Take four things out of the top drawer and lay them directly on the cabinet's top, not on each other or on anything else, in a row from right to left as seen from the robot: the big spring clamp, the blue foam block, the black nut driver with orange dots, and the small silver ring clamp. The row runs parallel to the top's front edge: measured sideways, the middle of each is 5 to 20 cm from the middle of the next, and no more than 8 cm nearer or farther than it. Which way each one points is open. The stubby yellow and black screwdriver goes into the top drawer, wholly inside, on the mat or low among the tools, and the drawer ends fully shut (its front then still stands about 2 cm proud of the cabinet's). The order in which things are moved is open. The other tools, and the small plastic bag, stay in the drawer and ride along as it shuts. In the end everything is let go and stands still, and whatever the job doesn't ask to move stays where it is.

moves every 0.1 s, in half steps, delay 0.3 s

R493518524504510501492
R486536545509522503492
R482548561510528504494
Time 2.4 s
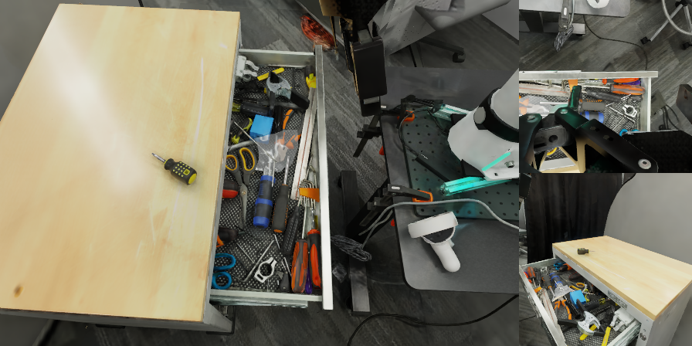C563 R534585317530592476494477403084e630502348

R480556575513534504500
R480558581514536505500
R481554577514534505500
R481554577514536505500
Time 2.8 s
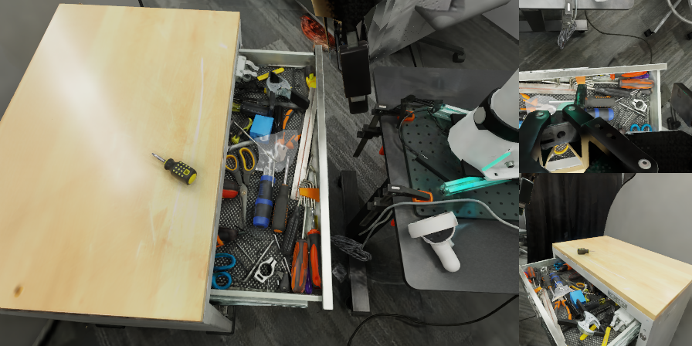C563 R532590322528593476486479403076e630502348

R480556578516536504500
R481552574516534504500
R481554577516536504500
R478558579516536504500
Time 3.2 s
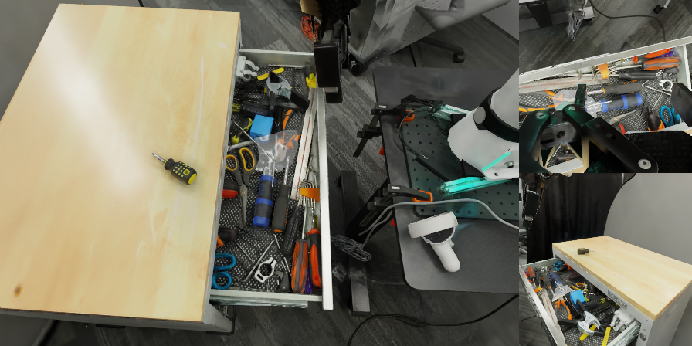C563 R529598333522595476470483406076e630502349

R480556575516534504500
R480558578516536504500
R478558579516536504500
R478556577514534503500
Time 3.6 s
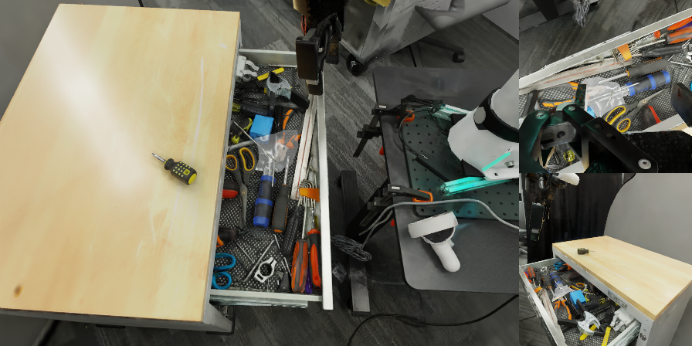C563 R527606343516596479455488411076e629502349

R478556579514536503500
R477558581516536504500
R478556577516534504500
R480558578514534503500
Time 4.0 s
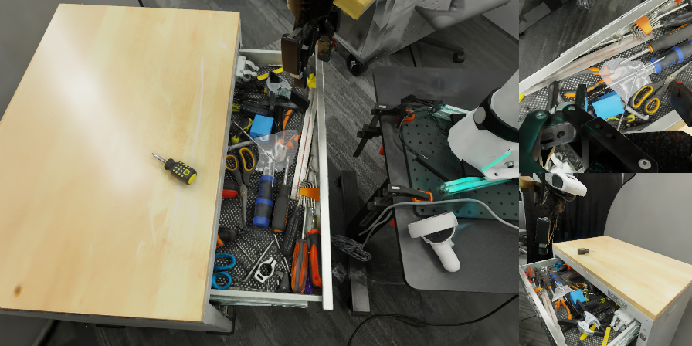C563 R523615355511598483439492421076e625502350

R478560579514536503500
R478556577514534503500
R478558579514536503500
R477560581517536503500
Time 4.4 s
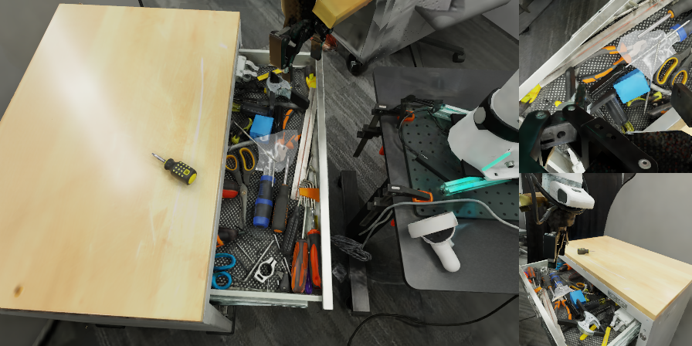C563 R521622364506599487428495430076e621503351

R480556578514534503500
R481564574514536503500
R482566570514536503500
R484564562514534503500
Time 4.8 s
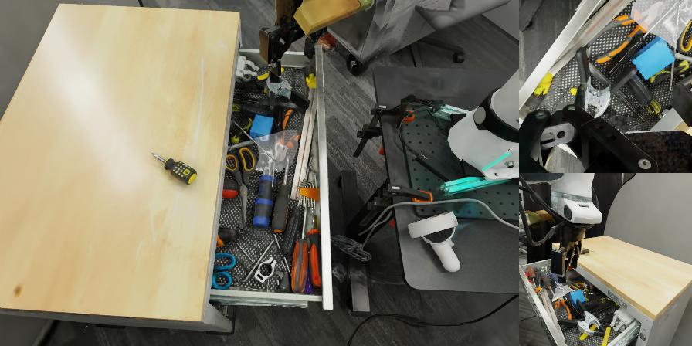C563 R518630374503600492417498444076e615504354

R488562547510524501500
R489556534507514501500
R492550526506508500500
R493542521506504500500
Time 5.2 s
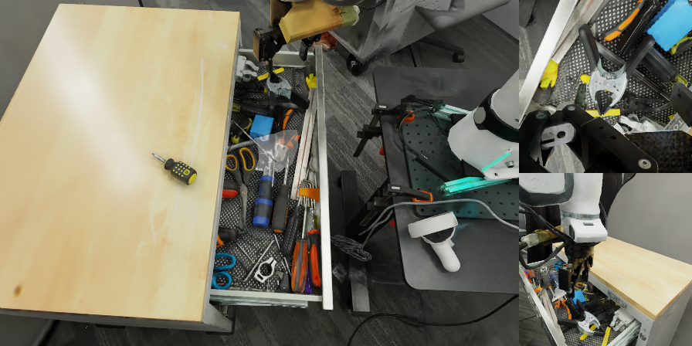C563 R515640384500600497409499459076e607506356

R493534521
R495526520
R495522520
R495520520
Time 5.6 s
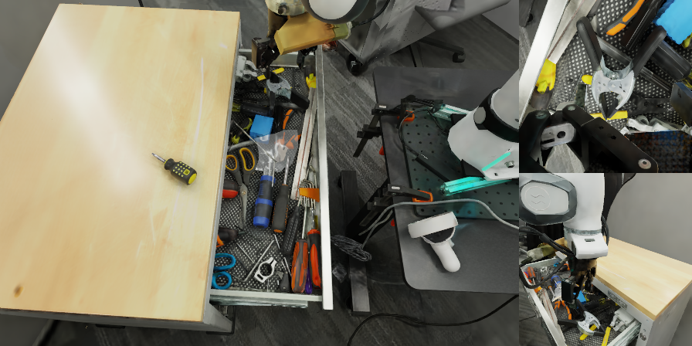C563 R515646385501600498408500461076e602508358

R492520520
R492520520
R493516518
R492510517
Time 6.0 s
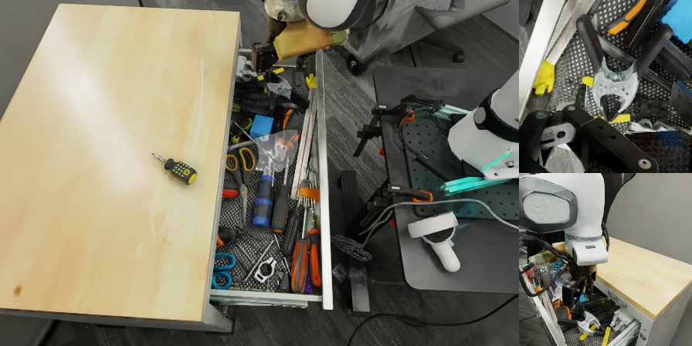C563 R515650386501600499408500461076e599509358

R493506516
R492502514
R492500514
R492500514
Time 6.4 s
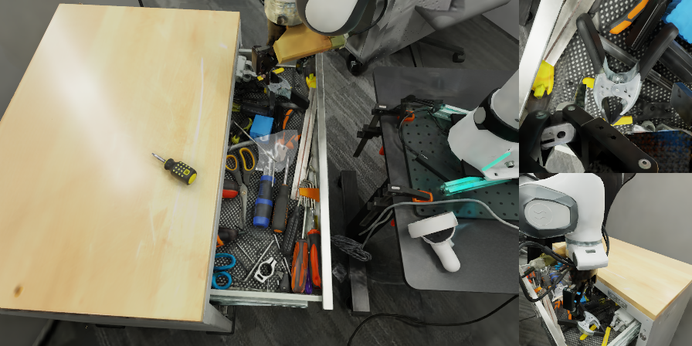C563 R515652386501600499408500462076e598509359

R493502513
R496502510
R497502506
hold
hold
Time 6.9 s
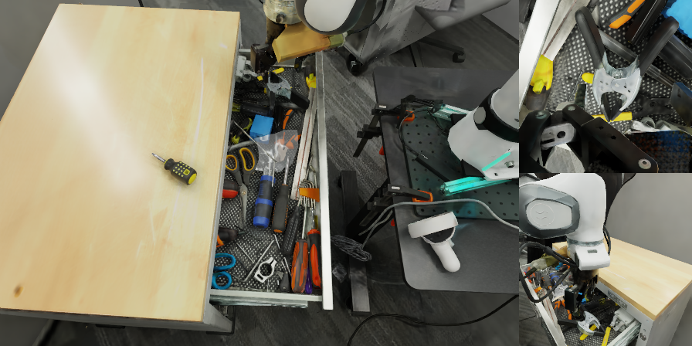C563 R514652388500600500408500462076e597510359

hold
hold
hold
R500514500500508500500
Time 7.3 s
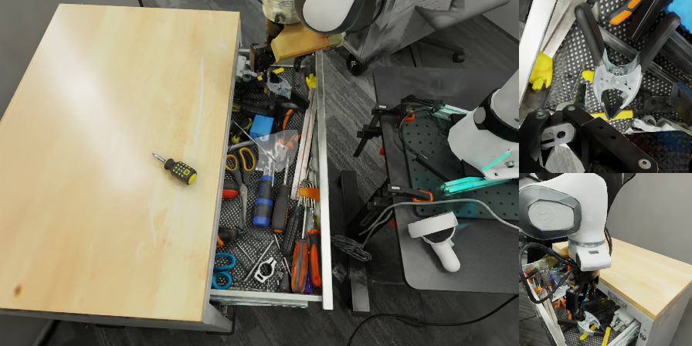C563 R514652388500600500408500462076e597510360

R499528501500516500500
R500540503500516500500
R501548501500514500500
R501550501499510501500
R500550500497506500500
R500546500
